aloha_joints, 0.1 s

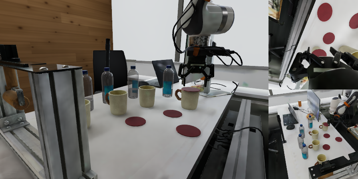R joints -24 4 -15 -142 1 149 23, 371 -304 137, 0 -1 -100, 89 45 0, 88. Camera 169 416 303, 59 -77 -25, -79 -61 0
[-0.416, 0.075, -0.265, -2.487, 0.021, 2.600, 0.401, 1.00]

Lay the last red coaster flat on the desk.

[-0.425, 0.113, -0.259, -2.448, 0.043, 2.591, 0.371, 1.00]
